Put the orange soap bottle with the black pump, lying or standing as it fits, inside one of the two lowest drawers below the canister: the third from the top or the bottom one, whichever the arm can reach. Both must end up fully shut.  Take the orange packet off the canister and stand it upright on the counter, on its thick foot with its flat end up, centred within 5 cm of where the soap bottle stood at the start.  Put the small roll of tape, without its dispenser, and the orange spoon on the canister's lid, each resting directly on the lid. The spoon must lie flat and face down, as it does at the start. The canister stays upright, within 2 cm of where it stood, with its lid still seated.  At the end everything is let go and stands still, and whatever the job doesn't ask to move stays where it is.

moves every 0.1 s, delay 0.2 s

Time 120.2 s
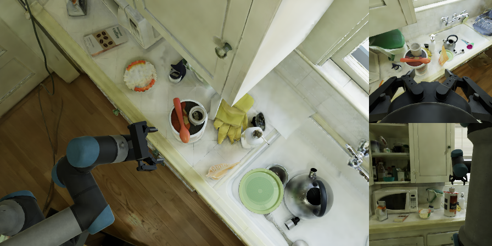C580 R480802285563577515523501403085

R495500495
R495501495
R495501495
R495501495
R495501495
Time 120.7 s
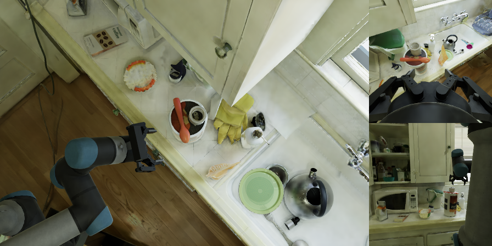C580 R480802284563577515523501403085

R495501495
R496501496
R497501496
R497501497
R498501497
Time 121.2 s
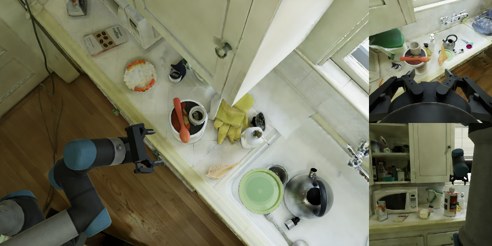C580 R479802284563577515523501403085

R498501498
R499501499
hold
hold
hold
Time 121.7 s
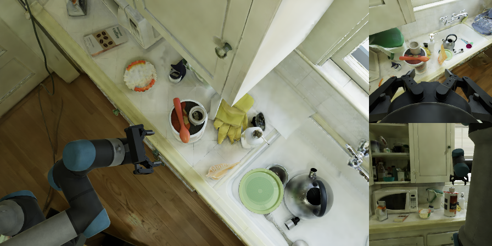C580 R478802283562577515523501403085

hold
hold
hold
hold
hold
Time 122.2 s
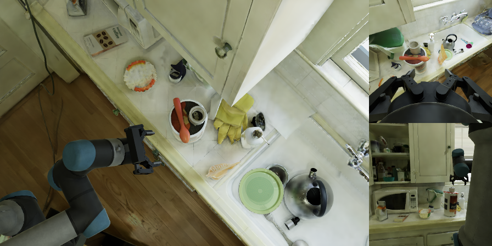C580 R478802283562577515523501403085

hold
hold
hold
hold
hold
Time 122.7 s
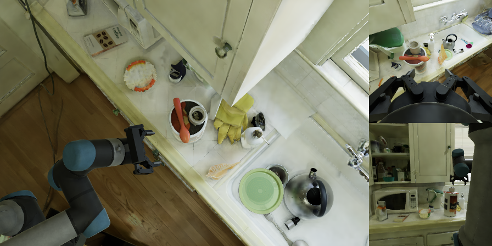C580 R478803283562577515523501403085

hold
